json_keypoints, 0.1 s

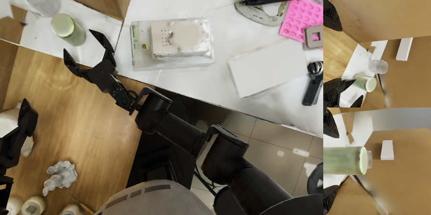R 511 47 63, 95 31 -5, 31 -95 -2, 92. L 372 220 211, 80 -13 -59, -16 -99 1, 92. Camera 277 -105 710, -10 -4 -99, -34 -94 7
{"right": {"points": [396.8, 10.1, 69.0, 493.4, 100.6, 63.9, 528.1, -6.3, 62.1]}, "left": {"points": [276.4, 236.5, 281.6, 363.1, 165.0, 211.5, 380.7, 276.0, 210.2]}}

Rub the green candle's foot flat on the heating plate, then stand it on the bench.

{"right": {"points": [427.5, 20.9, 70.0, 523.2, 112.5, 64.8, 559.0, 5.9, 64.7]}}
